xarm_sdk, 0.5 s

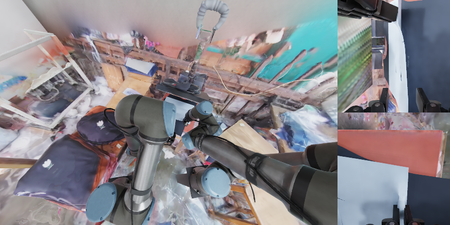R 411 -213 76, 28 10 -95, -87 45 -21, 9. L 418 -87 74, 83 -44 -34, -30 16 -94, 40. Camera 53 5 747, 55 -12 -83, -12 -99 7
right.set_servo_cartesian([410.7, -213.0, 76.3, -167.7, 12.2, -114.9])
right.set_gripper_position(83)
left.set_servo_cartesian([418.5, -87.1, 73.7, -109.9, 0.3, -117.8])
left.set_gripper_position(389)

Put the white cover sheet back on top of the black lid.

right.set_gripper_position(2)
left.set_servo_cartesian([478.8, -118.2, 43.9, -109.8, 0.3, -117.7])
left.set_gripper_position(391)
